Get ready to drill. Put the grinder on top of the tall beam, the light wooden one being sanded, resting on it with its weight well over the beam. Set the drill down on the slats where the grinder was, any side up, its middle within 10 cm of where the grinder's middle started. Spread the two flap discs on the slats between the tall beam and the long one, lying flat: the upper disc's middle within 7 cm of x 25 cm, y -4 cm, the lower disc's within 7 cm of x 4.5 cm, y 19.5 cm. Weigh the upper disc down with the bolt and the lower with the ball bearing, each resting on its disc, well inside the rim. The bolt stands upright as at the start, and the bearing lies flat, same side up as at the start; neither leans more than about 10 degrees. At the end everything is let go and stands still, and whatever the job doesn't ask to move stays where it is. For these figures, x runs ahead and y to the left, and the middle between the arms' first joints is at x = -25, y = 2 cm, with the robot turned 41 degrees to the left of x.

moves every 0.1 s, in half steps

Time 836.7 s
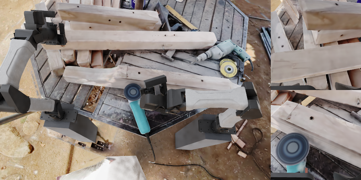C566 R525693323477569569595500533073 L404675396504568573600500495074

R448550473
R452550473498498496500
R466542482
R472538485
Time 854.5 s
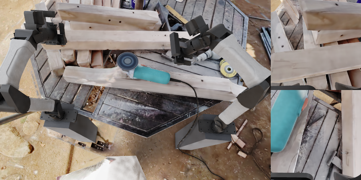C566 R557674370451585519492474596075 L404675396504568574600500495074

R623490592553508468500
R601478594552508475500
R598476597557508475500
R601478598559506476500
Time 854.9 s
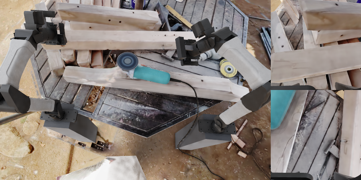C566 R569679373460588524487468594075 L404675396504568574600500495074

R617484599560506473500
R599474595555508476500
R599472595557506475500
R600476592559506474500
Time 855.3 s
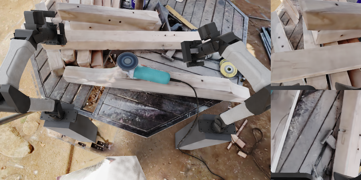C566 R579684378465588532482460590075 L404675396504568574600500495074

R617486590559506471500
R603476584554508474500
R601472585556508473500
R604474586560506473500
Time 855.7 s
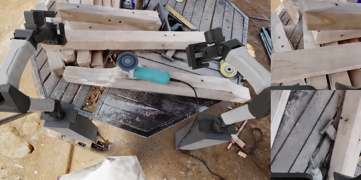C566 R589689381469586540478453586075 L404675396504568574600500495074

R620484582561508470500
R605474576553510472500
R603470579555508471500
R606468582558508469500
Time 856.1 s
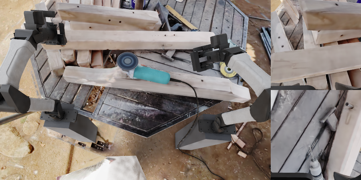C566 R598695385473584548474446580075 L404675396504568574600500495074

R622482578558508468500
R606472569550510470500
R593472569549508472500
R581474568550508474500
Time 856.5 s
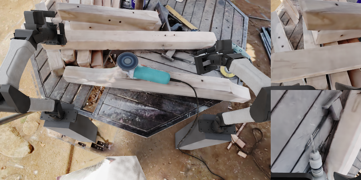C566 R607701388478580556470440574075 L404675396504568574600500495074

R584490562545510474500
R581492555541510474500
R569478554538510478500
R561478552534510480500
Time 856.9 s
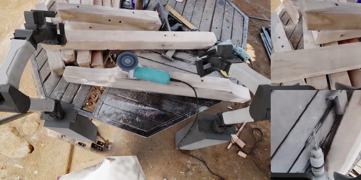C566 R611705391479576561468436569075 L404675396504568574600500495074

R558482546531512482500
R558488542526514482500
R558490537522514482500
R558488537522514482500
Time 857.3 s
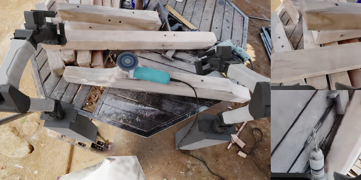C566 R611708392479575563467434567075 L404675396504568574600500495074

R559488535524514481500
R560490532522514482500
R559488530522516482500
R560480532522516482500
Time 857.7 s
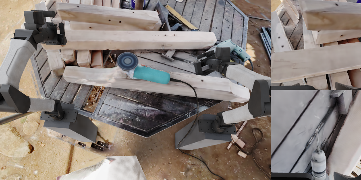C566 R611711393479575563466434567075 L404675396504568574600500495074

R560474532522516482500
R559472530522516482500
R558472528520516483500
R560474527520516483500
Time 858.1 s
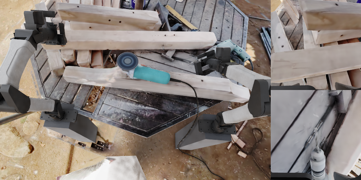C566 R613710394480573565467432566075 L404675396504568574600500495074

R554476526518514484500
R541478522515512485500
R525480518512510489500
R515482512510506493500
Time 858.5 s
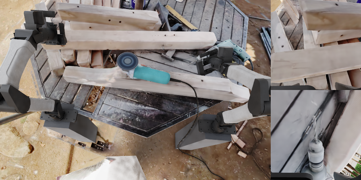C566 R618708396486570570466431563075 L404675396504568574600500495074

R510490506506504495500
R504496503
hold
hold
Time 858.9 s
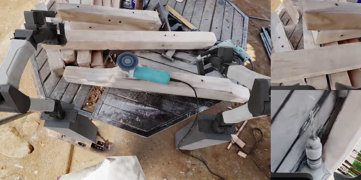C566 R619707397489569572465430562075 L404675396504568574600500495074

R496502497
R496502497
R496502497
R496502497
R496502497
R496502497
R496502497
R495518512498500501479
R496536527498500501479
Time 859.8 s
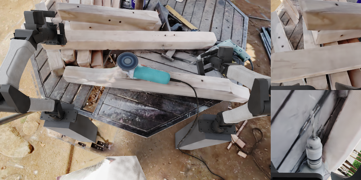C566 R619707397489569572465430562062 L404675396504568574600500495074

R495546539500502500492
R495538543503502501509
R494512548510500502500
R493494551514500502500
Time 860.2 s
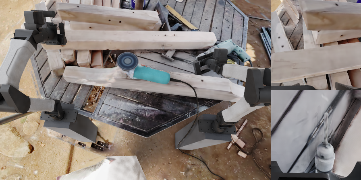C566 R618718399489573567465434566054 L404675396504568574600500495074

R496492547513502502500
R496496540510502502500
R497498533505502502500
R497502529
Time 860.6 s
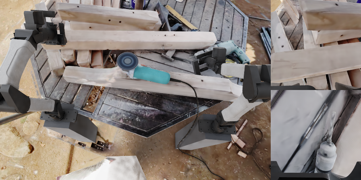C566 R618718404489569571465430562054 L404675396504568574600500495074

R498506526
R497510524
R498512522
R497512515
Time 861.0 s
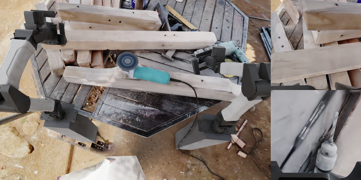C566 R618719407489568572465429561054 L404675396504568574600500495074

R498512513
R498512510
R497512508
R497512508
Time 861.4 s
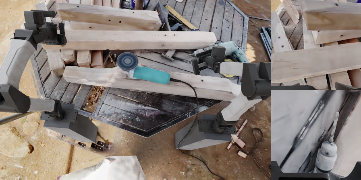C566 R618719407489568573465429561054 L404675396504568574600500495074

R497512508
R498512505
R498512501
R499512498
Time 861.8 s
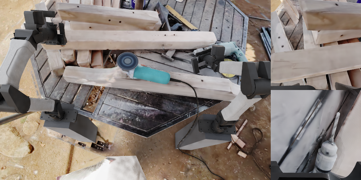C566 R617718409489567573465429561054 L404675396504568574600500495074

R500512496
R499512494
R499512494
R499512494
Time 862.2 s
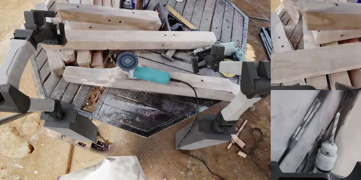C566 R617719409489567573466428561054 L404675396504568574600500495074

R499512494
R501512493
R500512491
R500510491
R502490495497502499512
R501470497500502500512
R499466503500510500506
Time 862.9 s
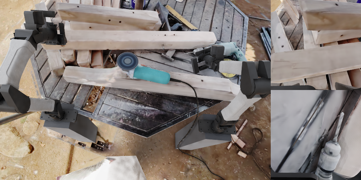C566 R618719409490570571466430564068 L404675396504568574600500495074

R497460511504516500500
R498462513507520501500
R498464514509524500500
R501464520509526500500
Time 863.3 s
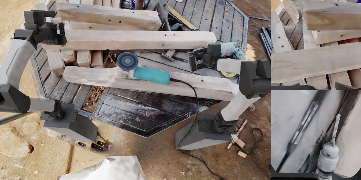C566 R616719408497572569472433568066 L404675396504568574600500495074

R503464523512528501500
R504466525512528501500
R507468521512528501500
R508468519510528502500
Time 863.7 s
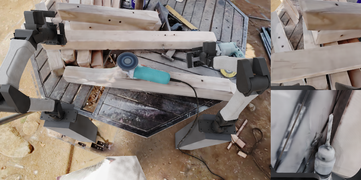C566 R615719411505572569480433571066 L404675396504568574600500495074

R509468518509528500500
R509468513509522500500
R510468511511514499500
R509468509512508501500
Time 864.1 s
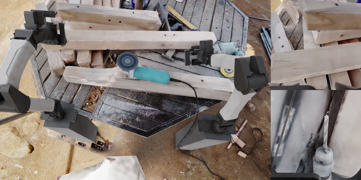C566 R615719412511572568486433573066 L404675396504568574600500495074

R509470509512506501500
R509470509511506499500
R509470509511504499500
R507470510511504499500
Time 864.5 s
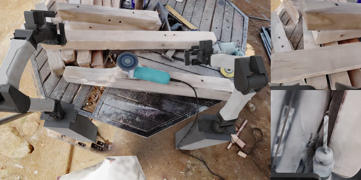C566 R615719411512572568486433573066 L404675396504568574600500495074

R505472509510502502500
R503472510510502502500
R503474510510502502500
R502474508508500503500
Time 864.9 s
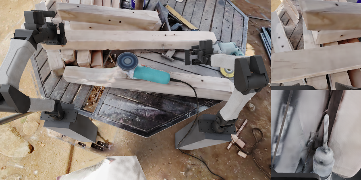C566 R616718411513571569487433573066 L404675396504568574600500495074

R500476509508500503500
R498478510507498501500
R499486507
R499492507
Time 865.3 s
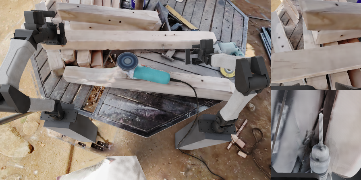C566 R616716412513570570487431571066 L404675396504568574600500495074

R499494507
R498496505
R498496505
R497498504
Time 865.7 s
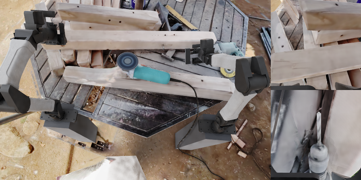C566 R616715412513569571488430571066 L404675396504568574600500495074

hold
hold
hold
hold
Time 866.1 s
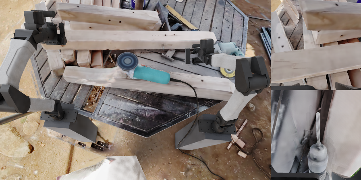C566 R616715412513569571487430570066 L404675396504568574600500495074

R499508507498500501486
R501514515499500503486
R501514515499500503495
R501524515498502501506
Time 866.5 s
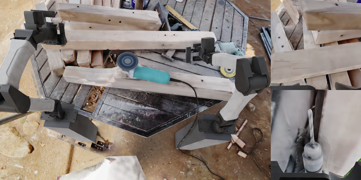C566 R617713414513567573488428568053 L404675396504568574600500495074

R500536513
R499546512493500499500
R499550512491500500500
R501552515493500499500
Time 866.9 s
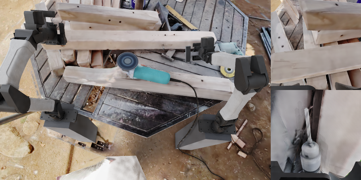C566 R617714416513567573488428568053 L404675396504568574600500495074

R502550517493502499500
R503550514493502499500
R503548510493502499500
R504548507493502499500
